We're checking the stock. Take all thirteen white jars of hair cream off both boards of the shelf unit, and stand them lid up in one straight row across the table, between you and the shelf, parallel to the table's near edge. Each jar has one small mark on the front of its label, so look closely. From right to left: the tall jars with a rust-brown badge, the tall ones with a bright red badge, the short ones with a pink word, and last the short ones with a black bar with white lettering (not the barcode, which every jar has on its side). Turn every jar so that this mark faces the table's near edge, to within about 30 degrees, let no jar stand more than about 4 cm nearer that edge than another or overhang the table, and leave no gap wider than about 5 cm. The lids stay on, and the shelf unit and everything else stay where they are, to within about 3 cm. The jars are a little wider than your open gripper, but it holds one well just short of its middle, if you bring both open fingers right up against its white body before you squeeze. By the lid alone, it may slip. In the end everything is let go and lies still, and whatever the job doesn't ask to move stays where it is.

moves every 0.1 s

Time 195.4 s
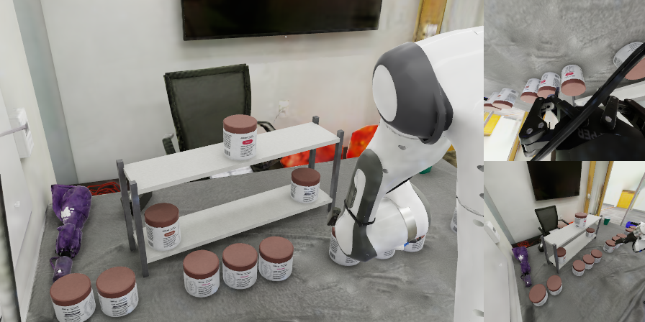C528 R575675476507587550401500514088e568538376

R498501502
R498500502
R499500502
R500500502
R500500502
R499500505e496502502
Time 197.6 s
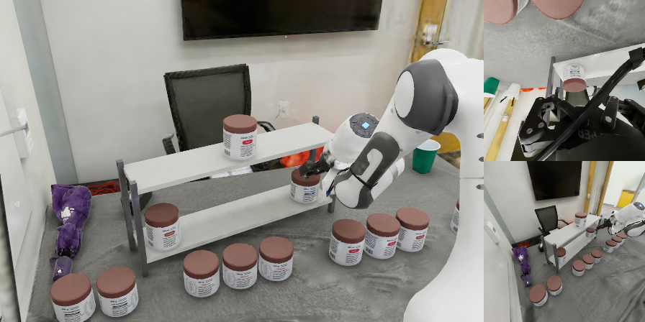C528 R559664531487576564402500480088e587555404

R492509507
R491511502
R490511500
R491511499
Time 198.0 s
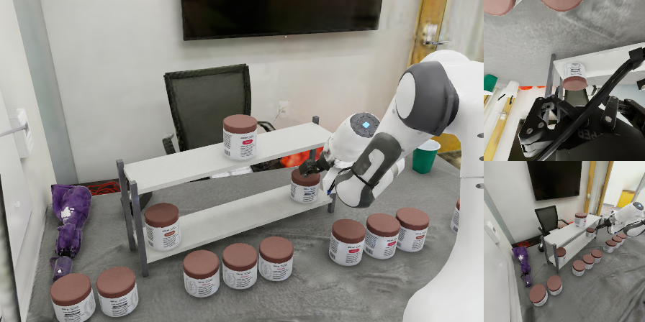C528 R558664532487576564402501479088e588556405

R492511498
R494510499
R496507500
R497503500
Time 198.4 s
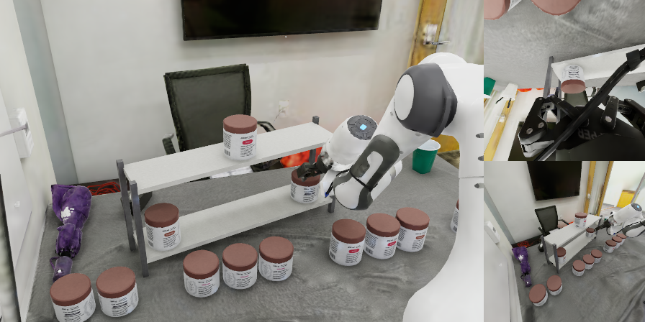C528 R557667532486577563402500479088e587557406

hold
hold
hold
hold
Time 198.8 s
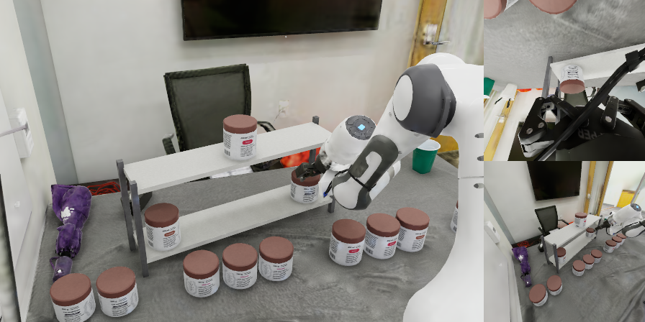C528 R556667532486577563402500479088e587558406

hold
R502499499
R502499499
R502499499
hold
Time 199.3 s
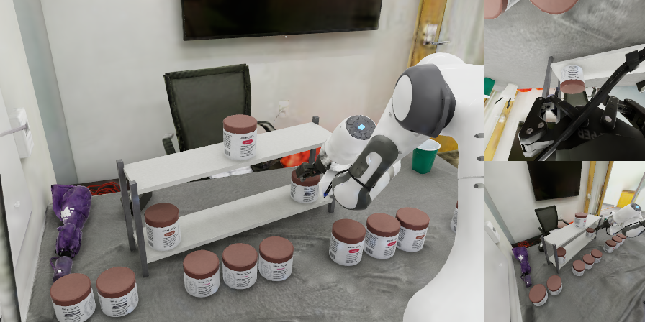C528 R556667532487577563402500479088e587558406

hold
hold
R499512506500500500492
R498525513500500500492
R496536519500500500494
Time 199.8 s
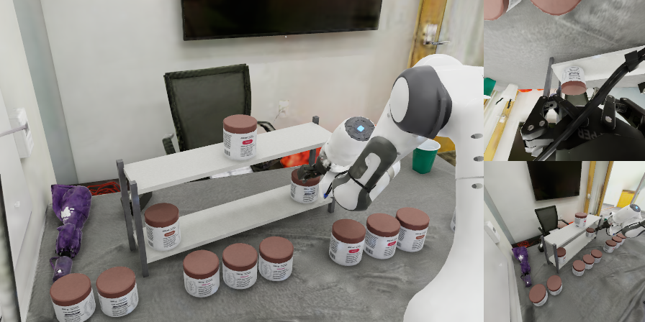C528 R557670533488577562402501480080e586559408

R494545526500500501506
R492548531501500502506
R492547534502500502506
R492538538502500502500
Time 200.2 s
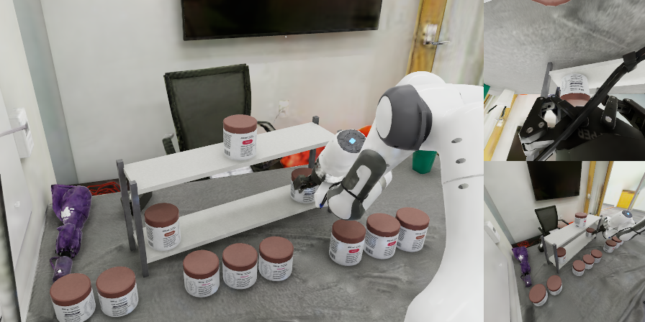C528 R556682538489578561402502480086e584569414

R491530541502500503500
R491519539502500503500
R493512536502500503500
R497507526
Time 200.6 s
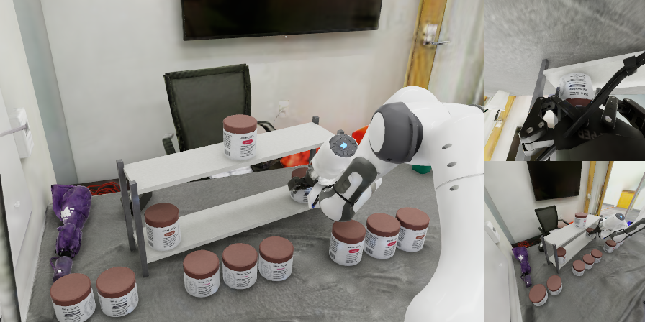C528 R553687546489578562402501480086e584577419

R500506518
R500506511
R500506508
R500506506
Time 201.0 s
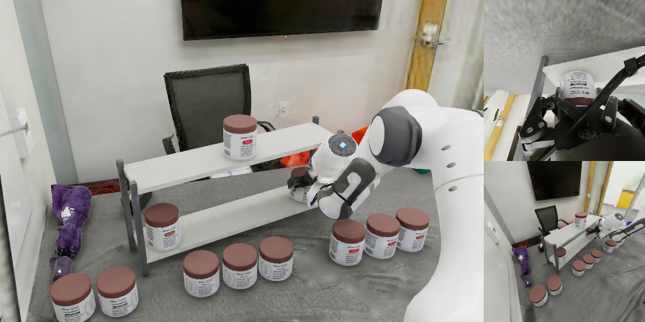C528 R553687549488577563402501481086e585580420

R500506505
R501506504500499501460
R501505503500499500460
R500505501500499500460
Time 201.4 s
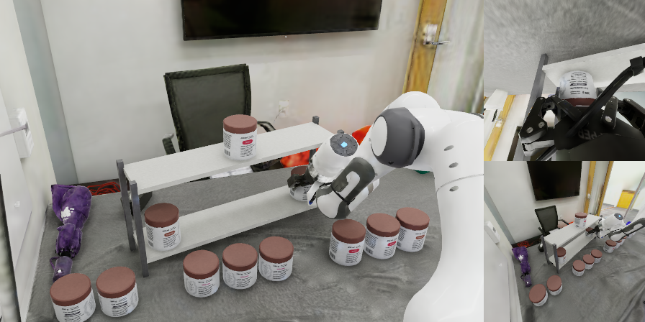C528 R553687550487576563402500480086e586581421

R500504499
R501496492
R503488486
R504481480
